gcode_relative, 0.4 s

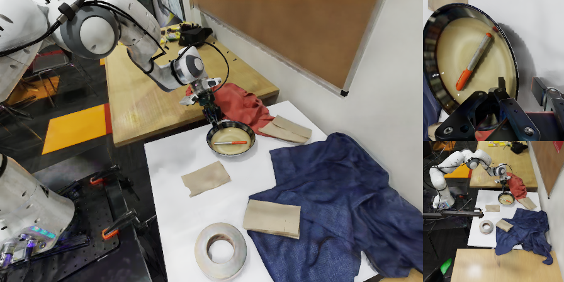R 649 119 48, 2 -54 -84, -4 84 -54, 41. Camera 299 -502 683, 32 63 -71, 85 -52 -9

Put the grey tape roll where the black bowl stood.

G91 G1 X-0.2 Y3.7 Z6.6 A0.0 B-0.1 C-0.1 S39.9
